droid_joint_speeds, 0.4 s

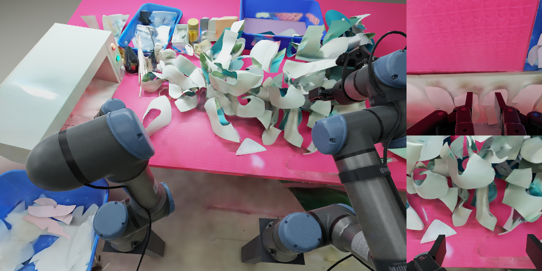R joints -73 -54 -112 -76 82 15, 376 -373 415, 47 -1 -88, -3 -100 0, 88. L joints -59 -92 -142 -10 117 135, 379 519 103, 9 59 -80, -99 16 0, 27. Camera -140 3 1012, 51 2 -86, 6 -100 1

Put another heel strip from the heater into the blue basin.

[0.00, 0.00, 0.00, 0.00, 0.00, 0.00, 0.00, -0.01, -0.64, 0.50, 0.41, 0.10, 0.25, 0.70]
